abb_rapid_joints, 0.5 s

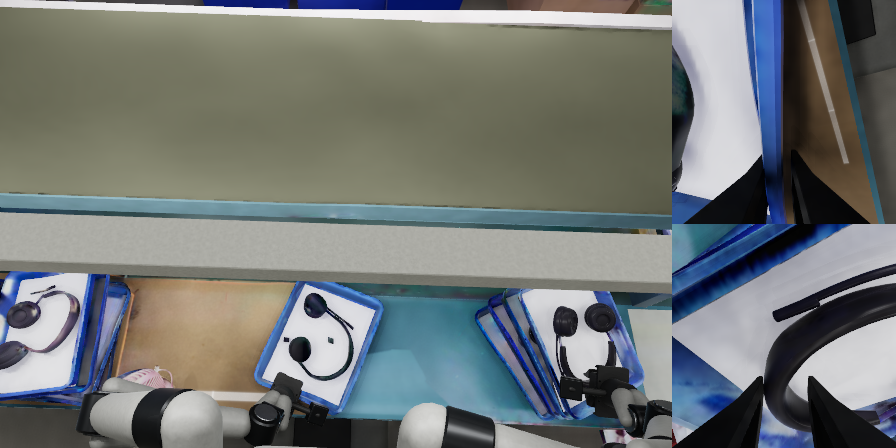R joints -37 94 -78 -67 -6 -36 -10, 200 -599 168, 33 3 -94, 94 -8 32, 30. L joints -23 50 -99 -122 -40 61 -25, 180 79 24, 23 -8 -97, -90 36 -24, 14. Camera 61 -23 1298, 42 -1 -91, 2 -100 1
T_ROB_R: MoveAbsJ [-37.4,94.2,-77.9,-67.2,-6.4,-35.8,-9.9], vmax, fine, tool0;
T_ROB_R: g_MoveTo 29.9;
T_ROB_L: MoveAbsJ [-23.4,50.1,-98.8,-121.9,-40.1,61.0,-24.9], vmax, fine, tool0;
T_ROB_L: g_MoveTo 13.7;

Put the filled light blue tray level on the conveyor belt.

T_ROB_R: MoveAbsJ [-45.4,106.5,-79.6,-75.0,-5.9,-40.8,-17.1], vmax, fine, tool0;
T_ROB_R: g_MoveTo 31.3;
T_ROB_L: MoveAbsJ [-30.3,54.7,-93.3,-127.8,-35.3,58.1,-30.5], vmax, fine, tool0;
T_ROB_L: g_MoveTo 0.0;
